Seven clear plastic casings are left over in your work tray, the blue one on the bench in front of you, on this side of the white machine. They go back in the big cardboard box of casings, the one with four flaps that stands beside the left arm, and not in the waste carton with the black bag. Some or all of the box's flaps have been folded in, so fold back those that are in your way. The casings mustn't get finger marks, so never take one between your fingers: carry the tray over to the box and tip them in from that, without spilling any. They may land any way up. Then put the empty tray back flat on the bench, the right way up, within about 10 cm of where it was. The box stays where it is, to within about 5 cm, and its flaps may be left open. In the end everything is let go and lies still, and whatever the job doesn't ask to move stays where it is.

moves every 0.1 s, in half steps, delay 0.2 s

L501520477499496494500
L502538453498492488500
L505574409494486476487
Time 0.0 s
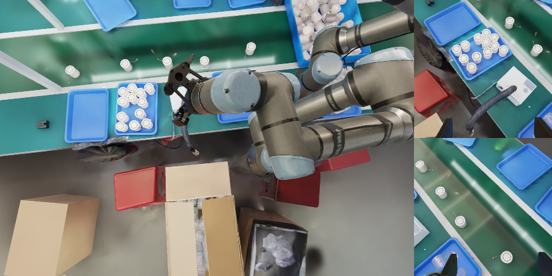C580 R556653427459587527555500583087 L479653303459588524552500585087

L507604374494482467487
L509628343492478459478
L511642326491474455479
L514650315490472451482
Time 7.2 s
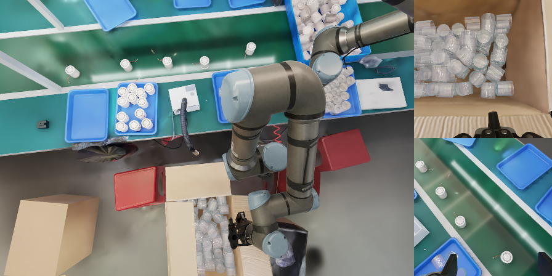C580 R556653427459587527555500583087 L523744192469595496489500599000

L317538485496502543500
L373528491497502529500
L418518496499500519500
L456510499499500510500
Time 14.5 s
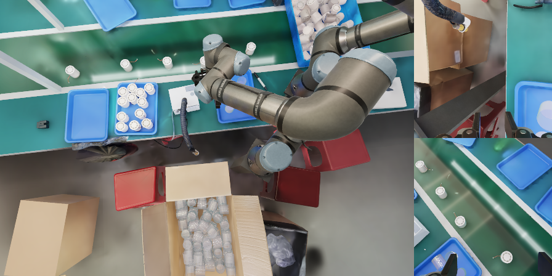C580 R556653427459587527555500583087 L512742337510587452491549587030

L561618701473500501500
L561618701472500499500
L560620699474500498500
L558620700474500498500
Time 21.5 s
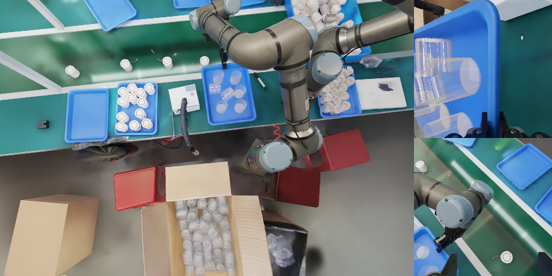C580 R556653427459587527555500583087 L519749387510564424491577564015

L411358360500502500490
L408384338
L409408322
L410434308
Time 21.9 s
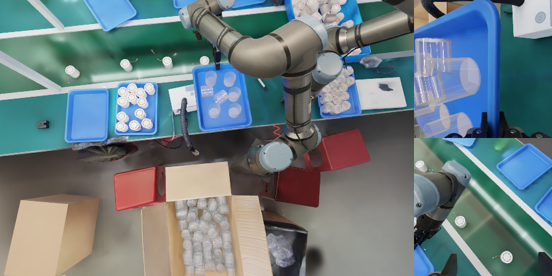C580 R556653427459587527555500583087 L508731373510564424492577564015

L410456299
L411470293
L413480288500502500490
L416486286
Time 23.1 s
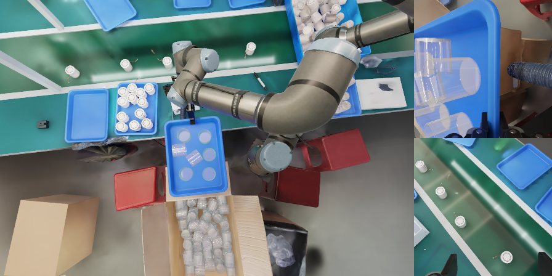C580 R556653427459587527555500583087 L481724298509568427493573567015

L517538300520500503490
L519542308528500505490
L521544316535500506490
L519542342540500506490
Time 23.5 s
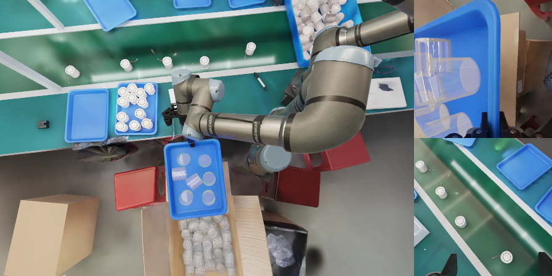C580 R556653427459587527555500583087 L482728274508574433492567574015

L518538365540500506490
L511526407531502506490
L507516442521502505490
L503508469511502503490
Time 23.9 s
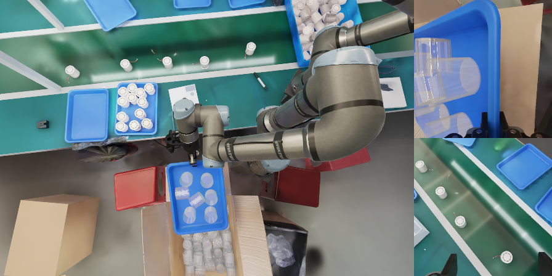C580 R556653427459587527555500583087 L485734254507585447491553584015

L500504484
L501500493
hold
hold
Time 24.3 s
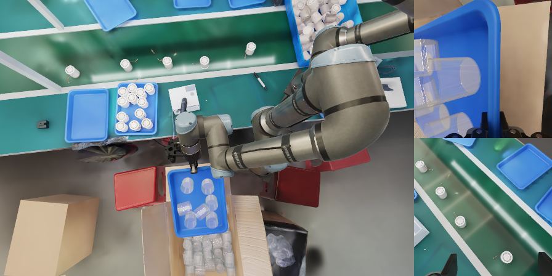C580 R556653427459587527555500583087 L485735251506586450491550586015

hold
hold
hold
hold
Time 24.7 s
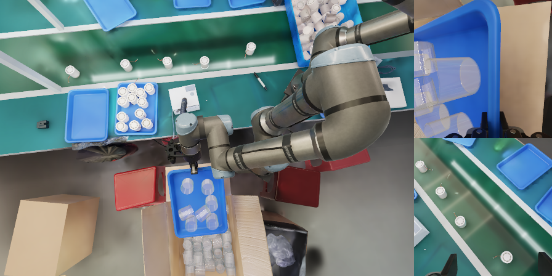C580 R556653427459587527555500583087 L485734251506587450491550586015

L502506483510500501490
L503512464522500502490
L505518438534500504490
L508522418546500505490
L510518408551500506490
L509512402554500507490
L509498399556500506490
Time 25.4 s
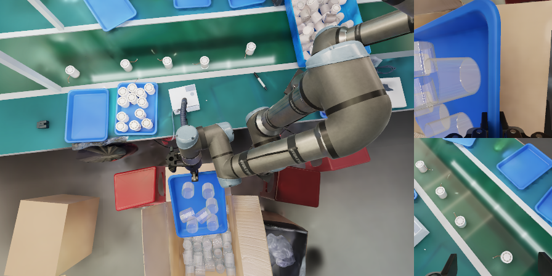C580 R556653427459587527555500583087 L486737244505593464490536593015

L510486397556500506490
L509468391558500507490
L511458385559500509490
L514448374564500509490
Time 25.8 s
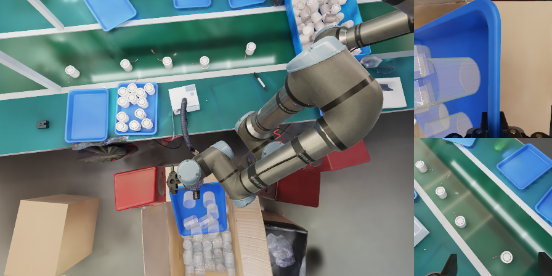C580 R556653427459587527555500583087 L487736230503599490489510599014

L514442365567500510490
L515440355569498510490
L516440348571498509490
L517446343572498511490
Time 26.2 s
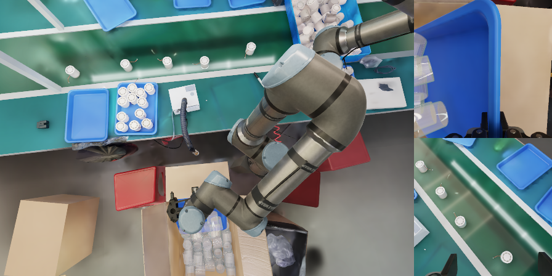C580 R556653427459587527555500583087 L489730214500598517489483598014

L519450337572498511490
L520458335572498511490
L520464330574498510487
L521474328574500510488
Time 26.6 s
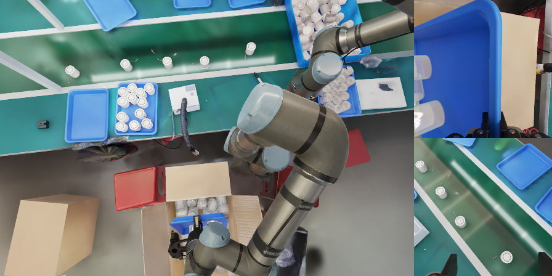C580 R556653427459587527555500583087 L490724198497591542490458590012

L521484325575500509488
L517492343568500509490
L516496362558498507490
L511500403541498505490
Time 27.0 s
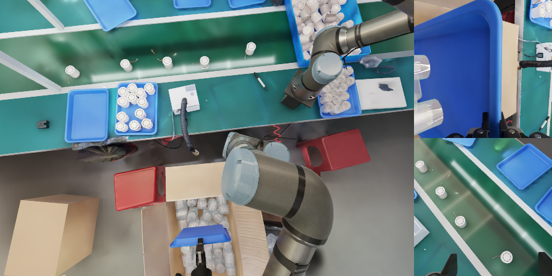C580 R556653427459587527555500583087 L492721177494573568492432573012

L508502439527498504490
L504502466515500503490
L502502483508500502490
L501502493
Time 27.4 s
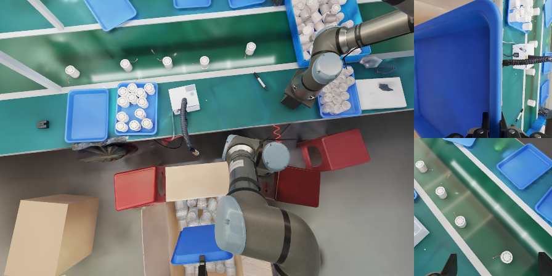C580 R556653427459587527555500583087 L494721166492561579493421561012

L500500496
hold
hold
hold
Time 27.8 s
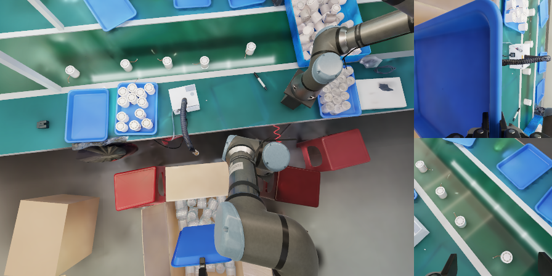C580 R556653427459587527555500583087 L494721165492559580494420559012

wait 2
L497496529487500498490
L495490557478500496490
L489480610457500496490
L485470653440500494490
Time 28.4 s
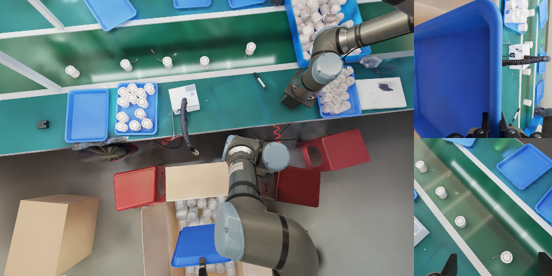C580 R556653427459587527555500583087 L494721168492562578493422562012

L481466688427500492490
L480466711418500492490
L477470724414500492490
L479476730411500491490
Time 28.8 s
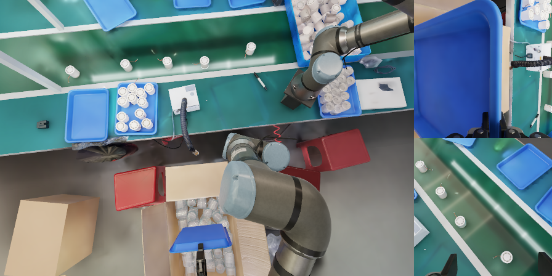C580 R556653427459587527555500583087 L491717185494579561491439578012

L478486732409500492490
L479496732407500491490
L481510726402500491490
L480522720400500492490
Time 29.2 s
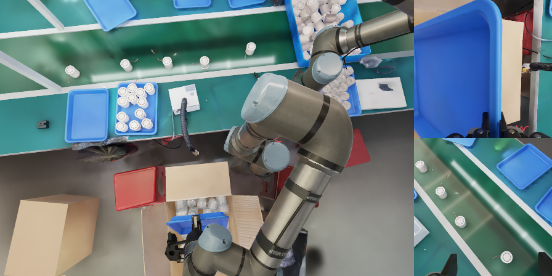C580 R556653427459587527555500583087 L488714213499596528490472595012

L482534712397500494490
L482542703397500494490
L481542706397500494490
L480540711398500496490
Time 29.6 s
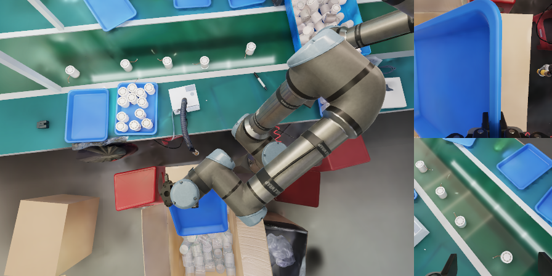C580 R556653427459587527555500583087 L486718239505599487490513599012

L477528719408502498490
L477518726418504499490
L476502733430504501490
L478492737441504500490
